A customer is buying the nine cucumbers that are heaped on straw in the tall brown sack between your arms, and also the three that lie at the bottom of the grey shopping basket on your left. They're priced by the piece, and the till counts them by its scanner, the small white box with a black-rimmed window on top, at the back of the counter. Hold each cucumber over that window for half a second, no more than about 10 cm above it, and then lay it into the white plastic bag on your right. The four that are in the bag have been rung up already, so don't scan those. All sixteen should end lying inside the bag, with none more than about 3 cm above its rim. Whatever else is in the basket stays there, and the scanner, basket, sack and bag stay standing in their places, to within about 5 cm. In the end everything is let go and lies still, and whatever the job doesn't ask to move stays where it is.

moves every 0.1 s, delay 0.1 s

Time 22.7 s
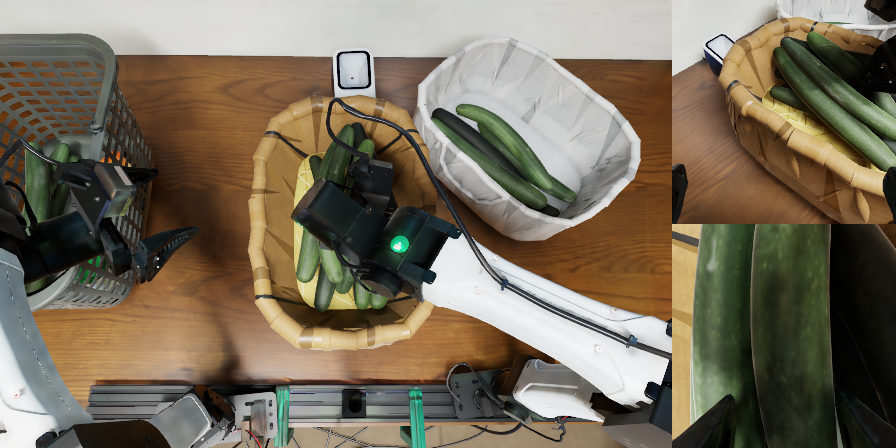C571 R507651308492583555598518488041 L449622301573541555560499420096

R505513499497500498500
R505513498497500498500
R505513498497500498500
R505513498497500498500
R505512498497500498500
R505513498497500498464
R505513498497500498464
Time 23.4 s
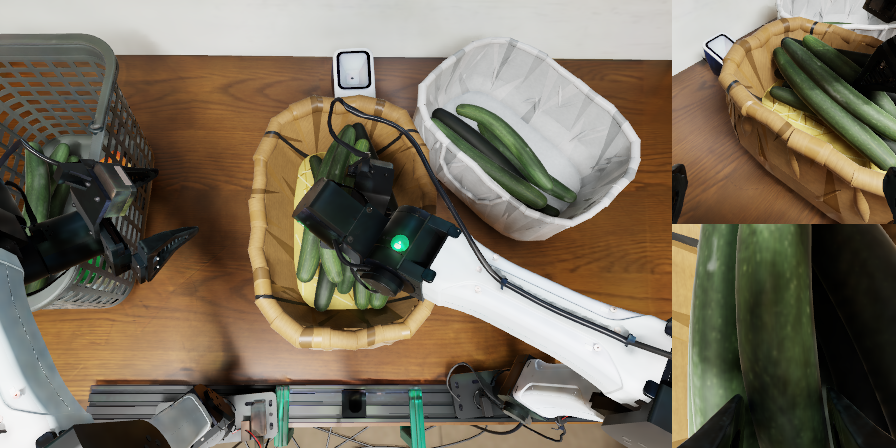C571 R507651308492583555598518488034 L449622301573541555560499420096

R504511498497500498470
R504511498497500498470
R504511498497500498470
R503511498497500498490
R504511498497500498490
R504511498497500498490
R503511498497500498490
R503511498497500498490
R503511498497500498490
R503511498497500498490
R503511498497500498490
R508504494497500498490
R513497489
R518482484496500500490
R522467480495501502490
R518441481489498508490
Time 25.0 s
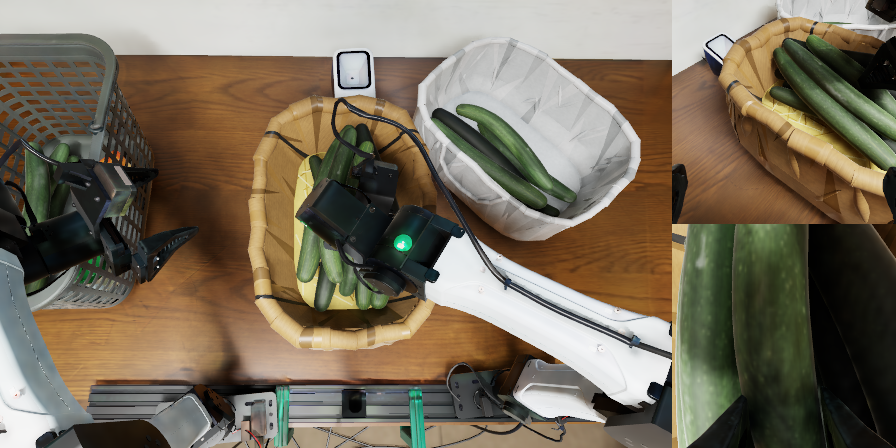C571 R511650305494585552597516484031 L449622301573541555560499420096

R512421486485494513490
R501409507487487516490
R490407522491481516490
R487441539500472503490
R486471548508465492490
